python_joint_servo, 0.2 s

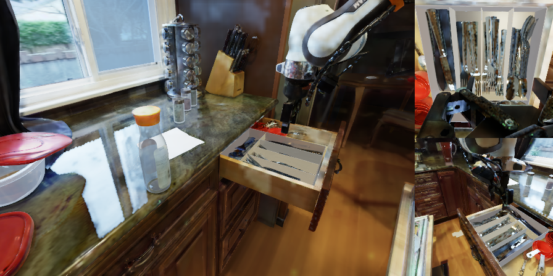R joints 12 -8 -17 -146 -3 140 -13, 444 -36 23, -1 0 -100, -17 99 0, 88. Camera 201 606 326, 61 -63 -47, -72 -69 0
arm.servo_j([0.210, -0.140, -0.296, -2.548, -0.052, 2.443, -0.226])
arm.gripper.move(0.088)

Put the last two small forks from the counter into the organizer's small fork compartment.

finish()
